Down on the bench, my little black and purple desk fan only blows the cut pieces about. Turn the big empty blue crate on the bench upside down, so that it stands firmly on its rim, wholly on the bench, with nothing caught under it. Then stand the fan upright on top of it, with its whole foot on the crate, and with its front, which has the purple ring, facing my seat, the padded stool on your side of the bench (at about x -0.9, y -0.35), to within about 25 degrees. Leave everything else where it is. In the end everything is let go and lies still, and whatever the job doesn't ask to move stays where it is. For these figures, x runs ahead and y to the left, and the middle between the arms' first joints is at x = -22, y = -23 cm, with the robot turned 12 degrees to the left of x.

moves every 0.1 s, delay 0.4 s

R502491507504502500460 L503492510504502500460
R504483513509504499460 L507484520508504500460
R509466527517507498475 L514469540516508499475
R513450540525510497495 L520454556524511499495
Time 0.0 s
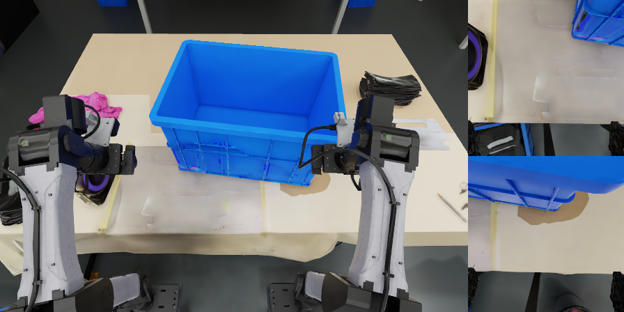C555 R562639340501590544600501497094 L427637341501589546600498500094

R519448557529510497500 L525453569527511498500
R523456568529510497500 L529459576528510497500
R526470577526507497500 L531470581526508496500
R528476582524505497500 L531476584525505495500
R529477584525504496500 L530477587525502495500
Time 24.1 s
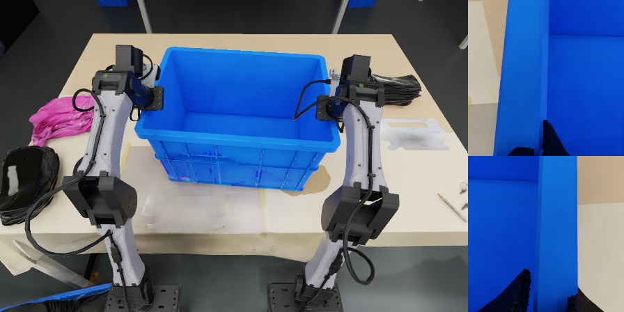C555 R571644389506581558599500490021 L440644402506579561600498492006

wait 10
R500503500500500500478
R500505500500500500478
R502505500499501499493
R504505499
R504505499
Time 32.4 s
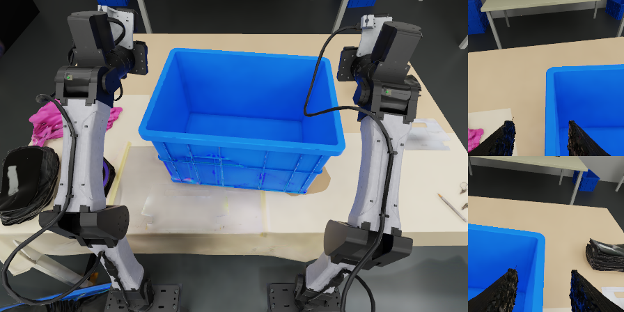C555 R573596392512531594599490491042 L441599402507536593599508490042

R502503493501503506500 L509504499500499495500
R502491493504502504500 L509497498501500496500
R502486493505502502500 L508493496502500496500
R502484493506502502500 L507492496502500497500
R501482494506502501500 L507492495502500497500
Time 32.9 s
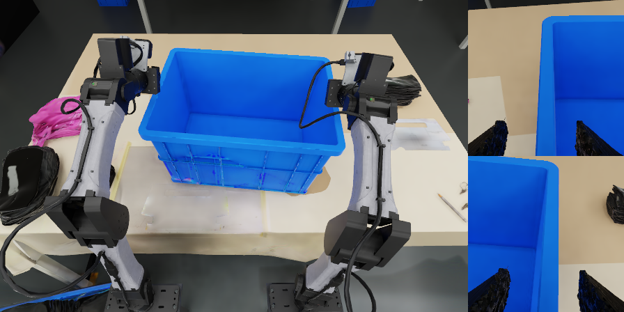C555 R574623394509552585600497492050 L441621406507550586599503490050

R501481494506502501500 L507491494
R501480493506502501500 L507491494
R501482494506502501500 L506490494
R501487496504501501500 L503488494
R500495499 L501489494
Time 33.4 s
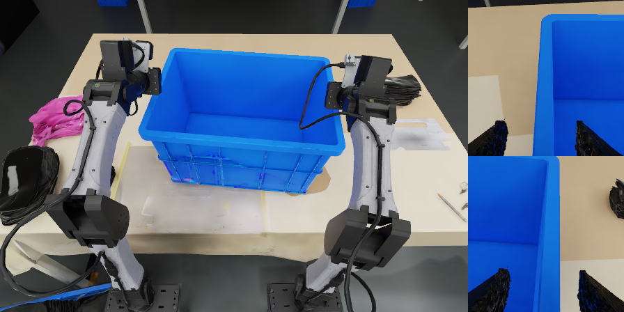C555 R574625394508554584600499491050 L442622407507550586600502491050

R500503502 L500491495
R500505502 L500495497
R500505502
R500505502 L500504502
R500504502 L500504502
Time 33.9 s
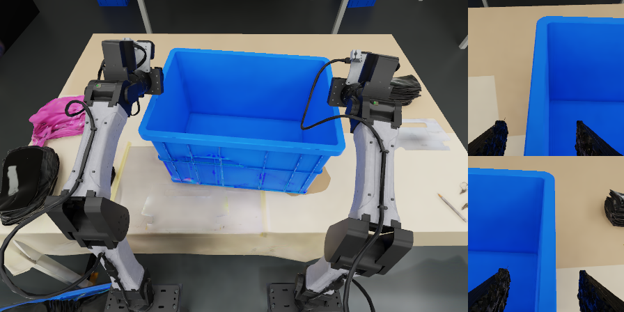C555 R575619392509548587599500490050 L443621406508549587600500491050

R501504502 L500504502
R501504502 L500504502
R500504502 L500504502
R501504502 L500504502
R501504502 L500504502
R501504502 L500504502
R500503501 L500504502
L500503502
L500503502
L500503502
L500503502
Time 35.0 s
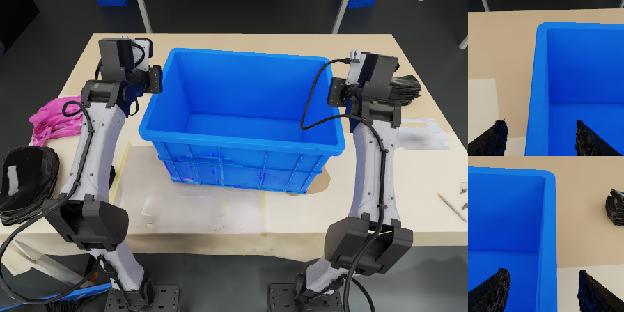C555 R575620392509549587599501490050 L443619405508548588600500491050

R500505498497500500500 L500509500496500501500
R500511497494500500500 L500515499493500501500
R500523494488500501500 L499525496487500502500
R499532492483500501500 L499531492483500503500
R499539490480500502500 L499535489480500503500
R500542488478500501500 L498539486478500503500
R500545488477500501500 L497543486477500504500
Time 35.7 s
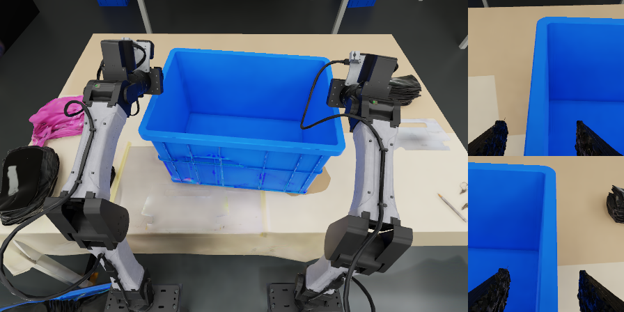C555 R574622392508551586599501490050 L443622406508551586600500491050

R500546487477500500500 L497546485477500504500
R499540488480500499500 L497541485480500504500
R500534488483500499500 L497533486483500504500
R501521490488500497460 L497519488489500504460
R502512492493500497460 L497509491494500503460
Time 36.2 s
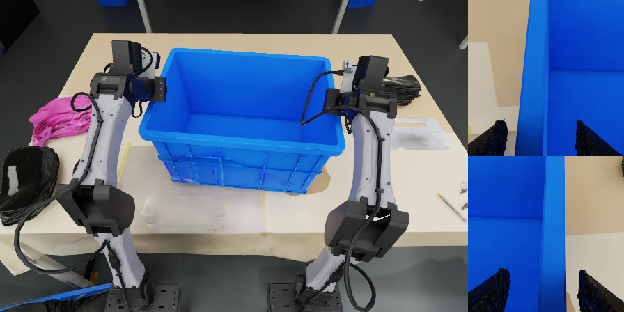C555 R574635391505569573599504490050 L443635405508568573600499491050

R502505493495500496469 L497504492496500503470
R503505493496502497487 L494504492496501503489
R506507493495505497494 L496507491495502502500
R500500500500500500495 L500500500500500500500
R500500500500500500495
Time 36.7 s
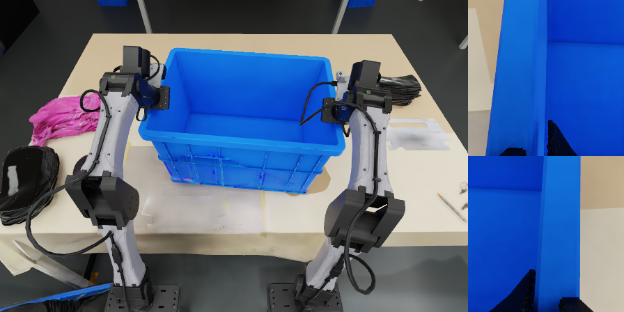C555 R573644389502578563600504493010 L444644404507577563600498491009

R500500500500500500495
hold
R506492497500502497495 L501491496500501501496
R510484495500505494495 L503481493501502502496
R510469494505505494495 L502466492506502502496
R509454492511504493495 L502452490512502501496
R508440496518503492496 L502437496519502501496
R507424501524502491496 L501422501525501500496
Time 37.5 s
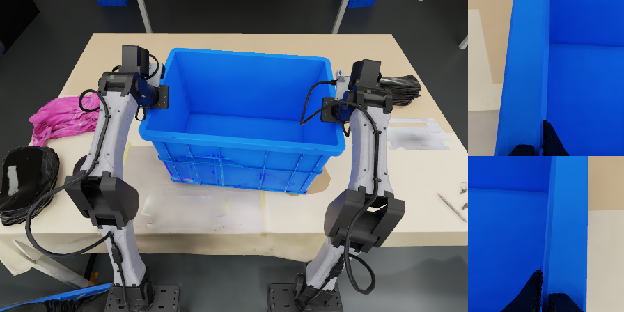C555 R573644389501578563600505493006 L444644404507577563600498492006

R507425501524502491496 L502423500525501500496
R507426500524502491496 L502423500525502500496
R507426501524502491496 L501424501525501500496
R507426501524502491496 L501424501525501500496
R507426501524502491496 L501424501525501500496
R507426501524502491496 L501424500525501500496
R506427501524502491496 L501425501525501500496
R505429503524502491496 L500426501524501501496
R502421517530501491496 L496417510530500500496
R501431520528500492496 L495426511528499500496
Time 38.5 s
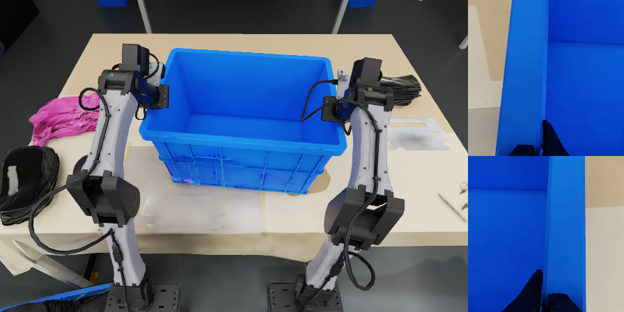C555 R574643389501579562599506491005 L445643403508578562600497491006

R501434534530499492496 L494431521530498500496
R501439549533499492496 L492436534533497500496
R500439562536498492496 L491436545536497499496
R500447558532498493496 L491444541532497500496
R498440564536498493496 L489436543536496500496
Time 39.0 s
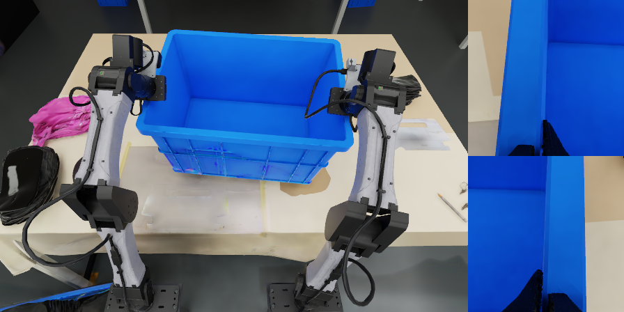C555 R574630387504570571599504490005 L445630402510569571599496490006

R499449557531498493496 L490445537531496500496
R497444561535498493496 L488439540534496500496
R498451554531498494496 L489447535530496500496
R498440556536498493496 L489436536535496500496
R500443550533499493496 L491442533532496500496
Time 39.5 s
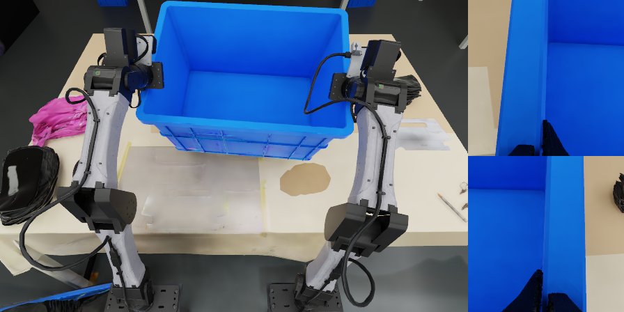C555 R574619394505556582600504491005 L445620409510555583599496490006

R499430553538499493496 L491430535537496499496
R501434546536500493496 L493436532535497499496
R500423547541500493496 L492424532540497499496
R501429540538501493496 L493431529537498499496
R501435536535501493496 L494438527533498500496
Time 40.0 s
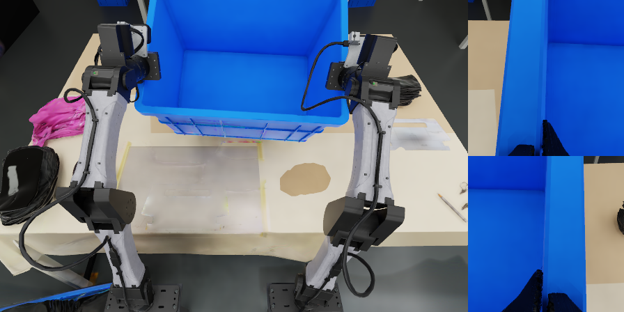C555 R572614402503546589600505494005 L443613413508544590600497493005

R500426537539501493496 L493429526538498499496
R501432534536502493496 L493435524535498499496
R499422537542501493496 L492426525541497499496
R500425532540502493496 L493430523539498499496
R502429527537503493496 L495434521536498499496
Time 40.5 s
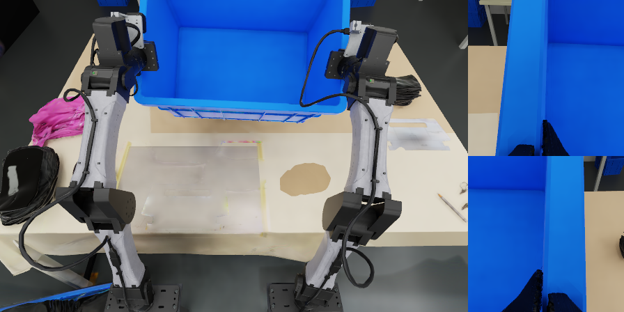C555 R571606408501533594600505497005 L442604416506531595600498494005

R501419527542503493496 L494425520541498499496
R502424523540503493496 L495430518538498499496
R502429521538503494496 L495434516536499499496
R500421521543503494496 L493426513542498499496
R500424518541503494496 L493429510540498499496
